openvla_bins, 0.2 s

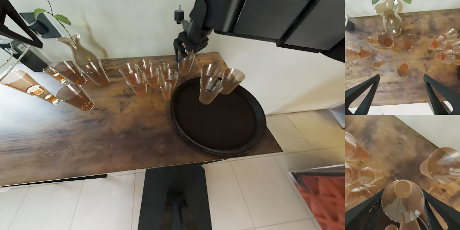R 52 -254 418, -27 19 94, 76 -56 33, 76. L -365 -166 220, -1 13 99, 100 -2 1, 99. Base. Camera 327, 0 -50 -86

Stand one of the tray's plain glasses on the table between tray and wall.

128 131 136 129 128 129 92 128 128 128 128 128 128 252 128 128 128
